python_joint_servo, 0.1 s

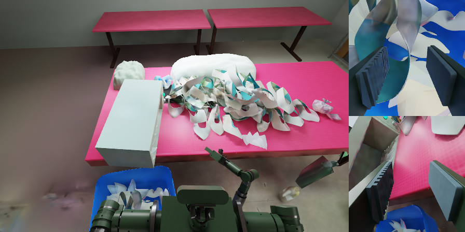R joints 108 -103 -85 -131 26 92 28, 437 -129 161, 76 54 -37, 7 -62 -78, 37. L joints 109 49 -6 -139 47 100 -101, 100 349 -113, 50 13 -86, 35 -93 6, 40. Camera -101 76 1132, 65 2 -76, 2 -100 -1
right.servo_j([1.891, -1.803, -1.484, -2.289, 0.461, 1.599, 0.494])
right.gripper.move(0.037)
left.servo_j([1.898, 0.850, -0.097, -2.430, 0.813, 1.739, -1.763])
left.gripper.move(0.040)

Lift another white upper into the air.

right.servo_j([2.019, -1.779, -1.356, -2.144, 0.465, 1.630, 0.404])
right.gripper.move(0.036)
